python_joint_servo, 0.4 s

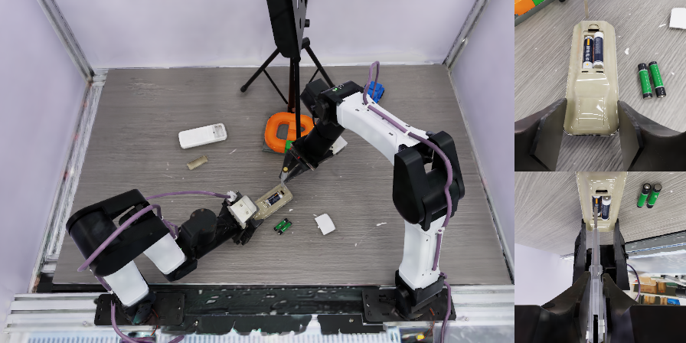R joints 27 112 92 -69 -28 77, 277 -40 132, -19 43 -88, -78 -61 -13, 13. L joints -51 96 8 73 -1 8, 222 41 45, 61 -74 -26, -79 -60 -14, 49. Camera -177 12 958, 49 2 -87, -1 -100 -3
right.servo_j([0.467, 1.949, 1.599, -1.196, -0.487, 1.346])
right.gripper.move(0.013)
left.servo_j([-0.888, 1.682, 0.147, 1.272, -0.014, 0.148])
left.gripper.move(0.049)

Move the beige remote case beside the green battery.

right.servo_j([0.411, 2.012, 1.567, -1.166, -0.623, 1.258])
right.gripper.move(0.000)
left.gripper.move(0.030)
